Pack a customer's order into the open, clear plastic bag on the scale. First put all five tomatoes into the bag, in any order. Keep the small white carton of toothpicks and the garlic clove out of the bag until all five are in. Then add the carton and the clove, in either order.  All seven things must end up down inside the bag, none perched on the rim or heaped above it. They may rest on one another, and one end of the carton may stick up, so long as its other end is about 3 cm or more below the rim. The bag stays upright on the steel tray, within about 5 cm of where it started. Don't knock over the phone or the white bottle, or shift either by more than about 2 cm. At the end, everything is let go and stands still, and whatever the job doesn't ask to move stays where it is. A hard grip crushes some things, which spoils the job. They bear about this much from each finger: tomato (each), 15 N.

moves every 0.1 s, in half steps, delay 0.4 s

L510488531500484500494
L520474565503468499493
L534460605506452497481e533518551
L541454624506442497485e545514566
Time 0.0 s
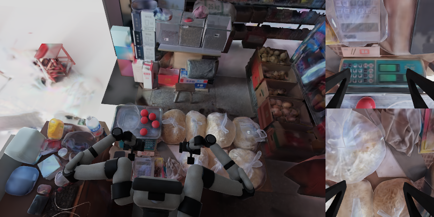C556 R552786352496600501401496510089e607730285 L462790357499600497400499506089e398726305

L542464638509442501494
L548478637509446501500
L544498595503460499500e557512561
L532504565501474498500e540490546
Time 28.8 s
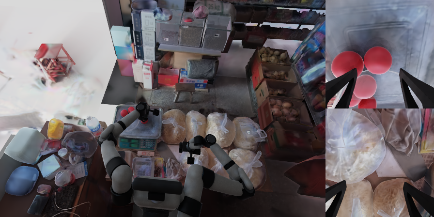C556 R552786352496600501401496510089e607730285 L474786419498600500487499401067e434716341

L496496500517548519500
L491496499513534514500
L492500498508522509500
L493500500506512506500
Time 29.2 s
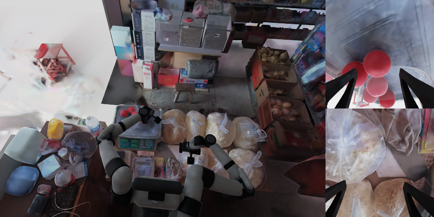C556 R552786352496600501401496510089e607730285 L477787416484598511451501413067e433712340

L494500499
L494500499
L494500499
L495500497
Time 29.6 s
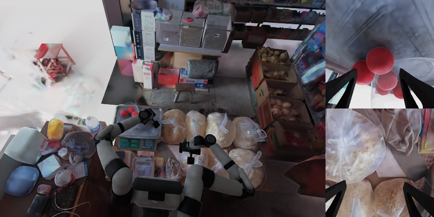C556 R552786352496600501401496510089e607730285 L477787417479594525430503429067e431709338

L497502498
hold
hold
L494520506
L489540515
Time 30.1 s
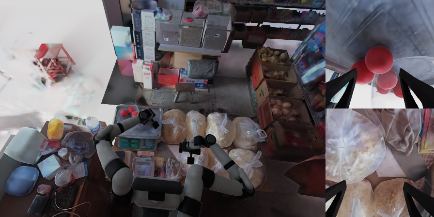C556 R552786352496600501401496510089e607730285 L476787417478594526429503429067e430709338

L485554517498498499496
L494562510
L502546508
L504532505
L507516504499500497495
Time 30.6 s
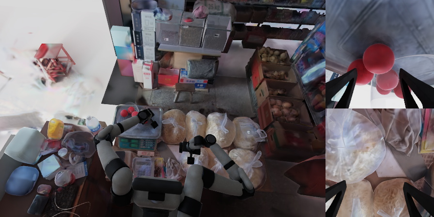C556 R552786352496600501401496510089e607730285 L473790419477594527429503430067e431710338

L506508501499500497495
L507502500500500500494
L507502500500500500494
L507504500498498499494
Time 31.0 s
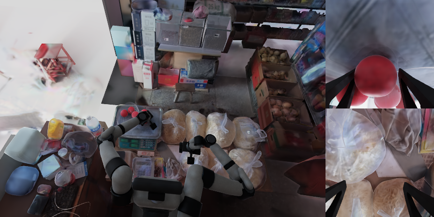C556 R552786352496600501401496510089e607730285 L472798420478594526429503430064e433715339

L507502500498498499495
L505504499
L504504498
L502502497
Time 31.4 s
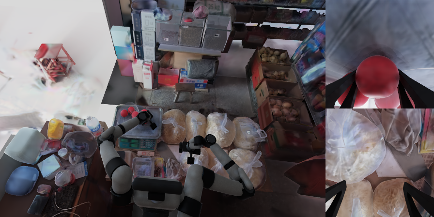C556 R552786352496600501401496510089e607730285 L472798421478594527429503430055e433716340

hold
hold
hold
hold
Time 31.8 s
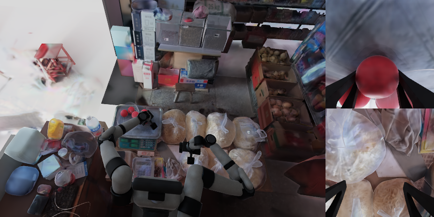C556 R552786352496600501401496510089e608728285 L473799421478594526429503430053e433715340

hold
R524486502503514499495 L505472491
R549470508504526500495 L511446485
R584462507504538498494e509256489 L519408479
R600464503504546498494e470206499 L516378481
R628466507506556494494e447240495 L498382487504492498500
R653454524512562488494e442314485 L483402493502486492500
R656462538514554485494 L441438505498468483500
R622486534511548497494 L410466515497452477500
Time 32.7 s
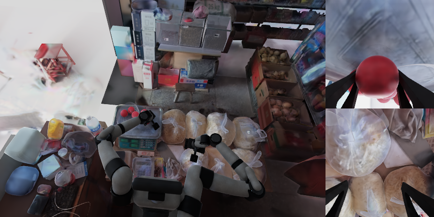C556 R561781354493600505404492527082e610710282 L477788415479595523429501429053e431711338

R616512519506548501494 L394484524499444474500
R618516527508544498494 L392498523498444471500
R616524524507544500494 L393508521500446472500
R611530523506544501494 L394506524506448474500
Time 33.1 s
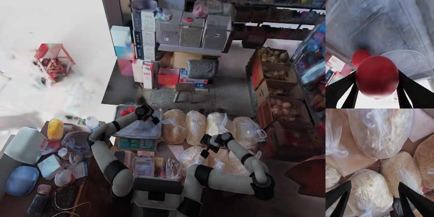C556 R588775358501599513422493562073e602678280 L474772414485597520441507420053e425702335

R607542523506540501494 L419514515505466484500
R605550522504536500494 L439520509503482495500e480520486
R596564521504530500494 L474512505504494498500e488516493
R590578520503524499494 L491502504
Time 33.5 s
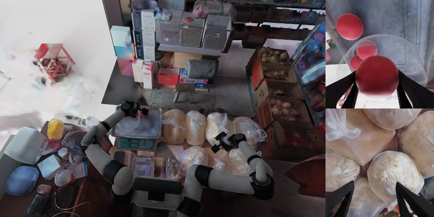C556 R613777364508598517445490583064e604682281 L454771418498599515479514403053e418703330

R578594513502518501494 L495496504
R566604506501514503494 L495492504
R537592503501510505494e482624519 L495492504
R513560514503506506494e482560531 L494492506
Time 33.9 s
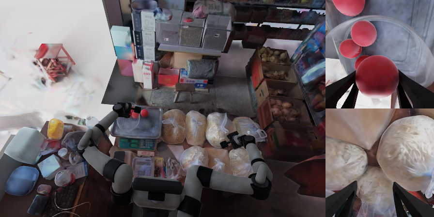C556 R635785370514597520466486593054e608699282 L444775419502599515492515401053e414706327

R506502525506500501494 L495492504
R510482519505502499494 L498494503
R502490508503500499494 L498496503
R501496503503500499494
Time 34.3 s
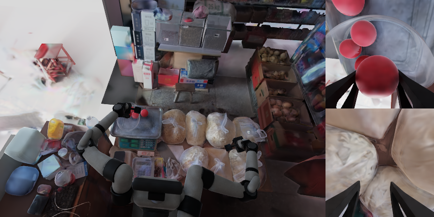C556 R648805369516597516475488596045e608728283 L444775419502599516492516402053e414706327

R501498503500500500494
R501498503500500500494
R502498501500500500494
R500500500500500500494
